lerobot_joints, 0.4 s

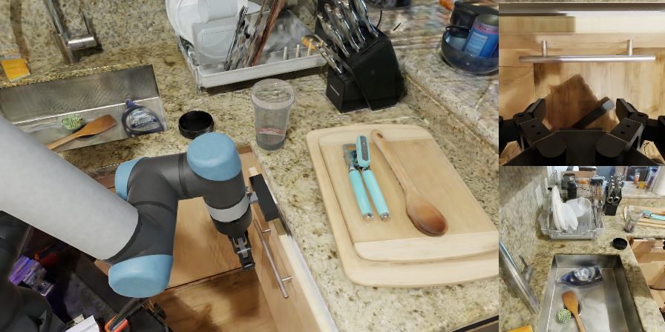R joints -230 -77 136 -156 -88 -14, 384 -237 133, 11 -8 -99, -59 -81 0, 85. Camera 78 -483 782, 56 41 -72, 59 -80 0
{"j1.pos": -230.0, "j2.pos": -77.5, "j3.pos": 136.1, "j4.pos": -156.3, "j5.pos": -88.2, "j6.pos": -13.8, "grip.pos": 100}

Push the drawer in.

{"done": true}
